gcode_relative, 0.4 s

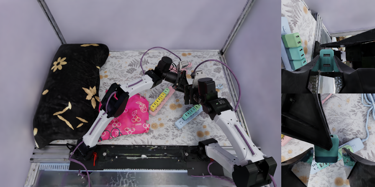R 263 -240 175, 74 14 -66, 19 -98 0, 59. L 291 -234 183, -32 -93 -17, -32 -6 94, 26. Camera -181 3 952, 51 2 -86, 1 -100 -2

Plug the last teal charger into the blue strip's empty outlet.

T1 G91 G1 X-36.5 Y-8.3 Z32.4 A0.0 B0.0 C0.2 S60.4
T2 G91 G1 X-0.2 Y0.1 Z-0.5 A0.0 B0.0 C0.0 S0.0
